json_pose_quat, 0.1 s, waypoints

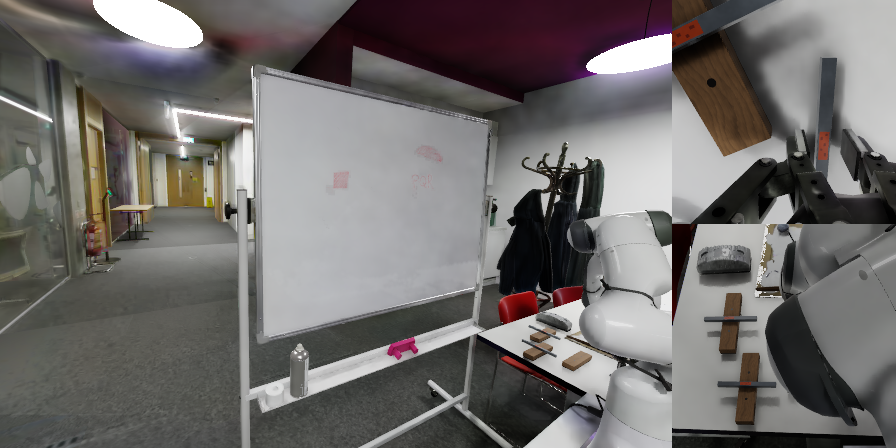R 579 136 15, 0 0 -100, 42 91 0, 32. Camera -859 -121 665, 49 86 -13, 87 -49 4
{"arm": {"position": [0.579, 0.136, 0.015], "rotation": [0.002, -0.214, -0.977, -0.001], "gripper": 0.032}}

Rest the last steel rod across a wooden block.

{"arm": {"position": [0.578, 0.136, 0.015], "rotation": [0.001, -0.208, -0.978, -0.001], "gripper": 0.000}}
